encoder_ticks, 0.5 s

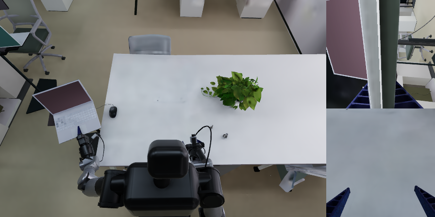R joints 24 -12 8 -134 -12 49 -93, 342 -215 106, 80 13 -59, 15 -99 -1, 103. L joints -10 43 -17 -43 -121 51 -4, 441 610 155, 92 36 13, 14 0 -99, 18. Camera -92 0 1379, 49 -1 -87, -2 -100 1
2319,1914,2134,521,1914,2603,992,103,1938,2534,1858,1563,677,2629,1997,18

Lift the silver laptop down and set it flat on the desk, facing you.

2319,1914,2134,521,1914,2603,992,103,1935,2531,1857,1568,675,2636,1996,0
